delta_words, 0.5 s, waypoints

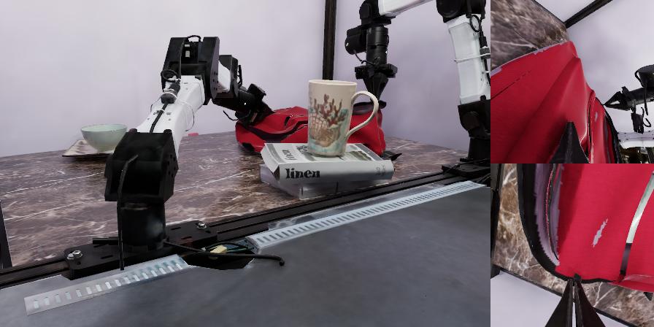R 360 134 1220, -4 97 -23, -81 10 58, 5. L 73 170 1232, 75 33 58, 47 -88 -11, 0. Camera 269, 0 25 97, 100 1 0

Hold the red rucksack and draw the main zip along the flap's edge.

R right 3 up 1 away 3 tipaway 1 cw 1 tipright 1 close 5 L left 7 down 13 away 1 tipnear 2 ccw 1 tipleft 1
